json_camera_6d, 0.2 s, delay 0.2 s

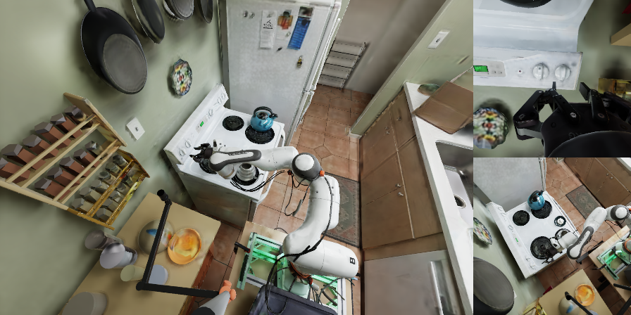R -269 -32 1090, -88 -6 47, -33 80 -51, 56. Camera 1093, 0 -57 -82
{"arm": {"position": [-0.269, -0.032, 1.090], "rotation": [0.340, 0.598, 0.726, -0.325, 0.799, -0.506], "gripper": 0.056}}

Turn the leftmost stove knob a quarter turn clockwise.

{"arm": {"position": [-0.308, -0.028, 1.118], "rotation": [0.334, 0.588, 0.737, -0.345, 0.804, -0.484], "gripper": 0.056}}
